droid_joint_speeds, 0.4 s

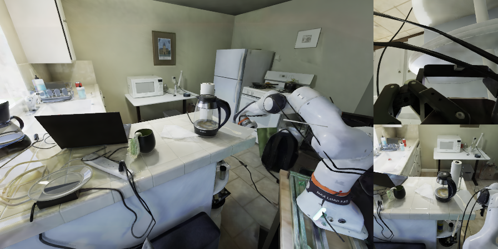R joints -51 67 1 -77 68 124 -135, 571 -419 68, 64 46 -61, -56 83 3, 84. Camera 269 674 771, 46 -79 -42, -86 -51 1

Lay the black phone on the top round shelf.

[0.07, 0.20, 0.06, 0.20, 0.00, 0.06, 0.01, 0.51]
